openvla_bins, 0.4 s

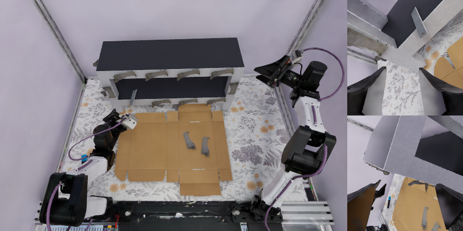R 358 -179 881, -69 -56 45, 43 17 88, 87. L -247 -8 956, 22 -76 61, 68 57 47, 45. Camera 977, -2 -52 -85

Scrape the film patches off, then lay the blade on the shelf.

122 101 152 90 87 139 255 135 123 151 146 87 163 111
